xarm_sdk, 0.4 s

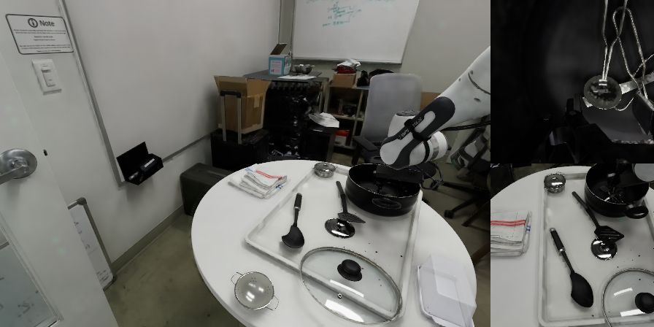R 581 -361 34, -3 -16 -99, 97 23 -7, 55. Camera 434 606 598, 61 -64 -47, -72 -69 -1
arm.set_servo_cartesian([580.6, -360.8, 34.0, -176.0, 8.3, 104.2])
arm.set_gripper_position(529)

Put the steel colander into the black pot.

arm.set_servo_cartesian([580.8, -360.3, 91.5, -175.9, 8.3, 104.2])
arm.set_gripper_position(527)
